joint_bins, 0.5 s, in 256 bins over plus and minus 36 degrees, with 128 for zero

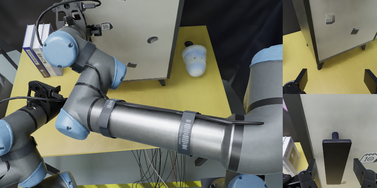R joints -21 -103 -91 -46 41 52, 546 123 535, 82 2 -57, 3 -100 1, 62. L joints -71 -47 -156 -22 55 29, 372 186 401, 74 -36 -57, -44 -90 0, 88. Camera -33 -44 1088, 48 -2 -87, -6 -100 -1

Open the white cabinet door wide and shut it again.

155 155 131 67 117 166 254 128 128 128 128 128 128 255
